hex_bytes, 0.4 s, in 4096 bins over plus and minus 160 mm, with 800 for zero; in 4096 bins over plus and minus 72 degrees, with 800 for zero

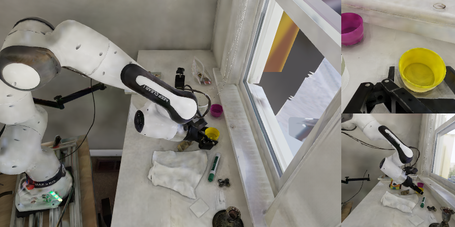R 164 727 593, 77 57 29, 36 0 -93, 72. Camera 742, 0 71 70, 100 0 0

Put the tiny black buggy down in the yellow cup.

91680C5B88038017FD2E8
